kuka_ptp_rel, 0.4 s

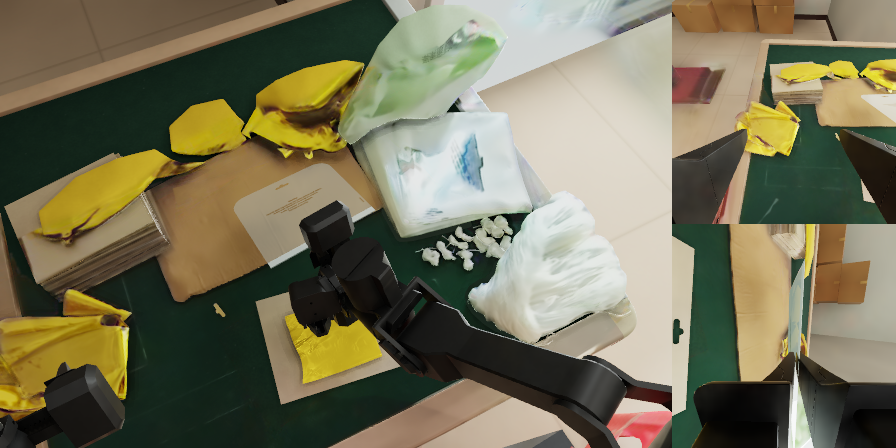R joints 22 93 46 22 13 -81, 439 -108 134, 90 11 -43, 43 1 90, 0. L joints 0 70 74 -44 0 0, 353 237 292, 78 0 -63, 0 -100 0, 86. Camera 138 4 787, 42 -20 -88, -46 -89 -2

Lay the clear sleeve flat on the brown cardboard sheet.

R: PTP_REL {A1 1.10, A2 17.18, A3 15.82, A4 0.69, A5 -4.20, A6 -1.63}
R: GRIP(0.0)
